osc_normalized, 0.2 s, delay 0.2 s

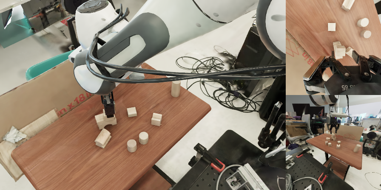R 608 41 98, -1 0 -100, -87 49 1, 58. Camera 161 310 736, 49 -45 -75, -68 -73 0

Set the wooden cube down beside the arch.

[-0.003, -0.003, 0.001, 0.000, 0.000, 0.000, -0.33]
